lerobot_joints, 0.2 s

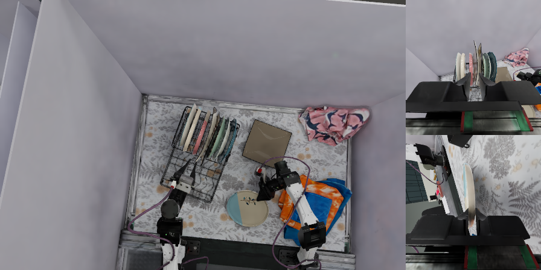R joints 20 126 99 -73 -56 -36, 292 -61 92, -38 74 -56, 59 -28 -76, 13. L joints 2 81 104 -27 19 1, 411 267 480, 96 -29 -5, -29 -96 0, 21. Camera 364 219 1533, 15 2 -99, 10 -100 0
{"right_j1.pos": 20.0, "right_j2.pos": 125.7, "right_j3.pos": 98.6, "right_j4.pos": -73.5, "right_j5.pos": -56.1, "right_j6.pos": -35.7, "right_grip.pos": 14, "left_j1.pos": 1.9, "left_j2.pos": 80.8, "left_j3.pos": 104.3, "left_j4.pos": -26.8, "left_j5.pos": 19.4, "left_j6.pos": 0.9, "left_grip.pos": 23}

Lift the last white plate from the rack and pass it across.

{"right_j1.pos": 20.2, "right_j2.pos": 126.1, "right_j3.pos": 96.2, "right_j4.pos": -80.3, "right_j5.pos": -61.4, "right_j6.pos": -35.2, "right_grip.pos": 0, "left_j1.pos": 2.0, "left_j2.pos": 86.0, "left_j3.pos": 106.9, "left_j4.pos": -31.8, "left_j5.pos": 22.4, "left_j6.pos": -1.3, "left_grip.pos": 22}
